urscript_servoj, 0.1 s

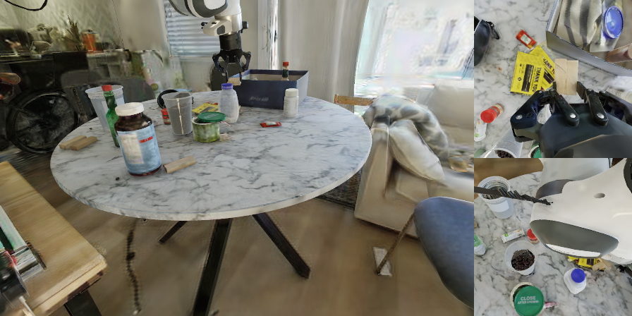R joints -4 48 -4 -70 15 130 132, 808 -73 135, 23 12 -97, 53 -85 2, 48. Camera 82 -643 284, 69 55 -47, 60 -80 -4
servoj([-0.0759, 0.8449, -0.0733, -1.2229, 0.2651, 2.2713, 2.2980])
rq_move(115)

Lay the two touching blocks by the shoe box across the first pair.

servoj([-0.0335, 0.4982, -0.0441, -1.7174, 0.2472, 2.3646, 2.1319])
rq_move(159)
